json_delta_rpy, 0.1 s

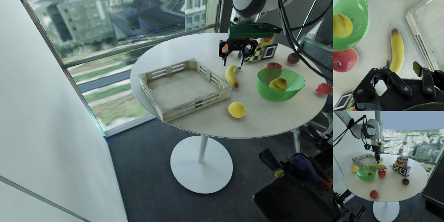R 610 28 81, 0 0 -100, 55 83 0, 64. Camera 152 530 448, 66 -25 -71, -43 -90 -8

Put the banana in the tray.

{"arm": {"position": {"x": 2.1, "y": -1.6, "z": -4.8}, "rotation": {"roll": 0.0, "pitch": -0.2, "yaw": -0.9}, "grip": 0.72}}
